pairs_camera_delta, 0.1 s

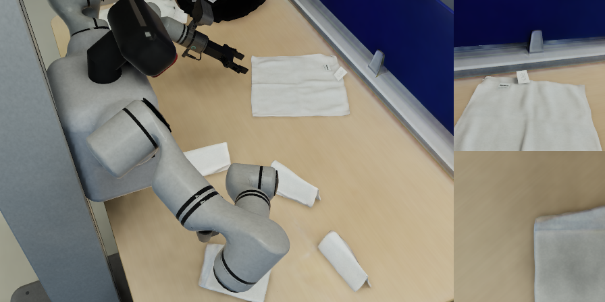R 51 271 1128, 0 68 73, 29 -70 65, 27. L 42 -267 1513, 82 30 48, 14 72 -68, 64. Camera 1082, 0 -67 -74

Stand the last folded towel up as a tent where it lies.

R: position x=-14 y=+13 z=+3 rotation rx=+0.4 ry=-0.1 rz=+0.1 grip=+1
